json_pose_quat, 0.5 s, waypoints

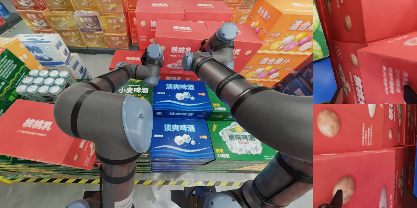R 782 -335 1182, 60 -3 -80, -80 5 -60, 88. L 796 -73 1086, 59 -14 -80, 78 -19 60, 87. Camera 90 -10 1671, 56 -4 -83, -4 -100 2
{"right": {"position": [0.782, -0.335, 1.182], "rotation": [0.217, -0.651, 0.691, -0.228], "gripper": 0.088}, "left": {"position": [0.796, -0.073, 1.086], "rotation": [0.251, 0.745, 0.586, 0.196], "gripper": 0.087}}

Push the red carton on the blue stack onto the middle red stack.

{"right": {"position": [0.790, -0.335, 1.180], "rotation": [0.218, -0.647, 0.693, -0.231]}, "left": {"position": [0.804, -0.073, 1.086], "rotation": [0.250, 0.748, 0.583, 0.196], "gripper": 0.088}}
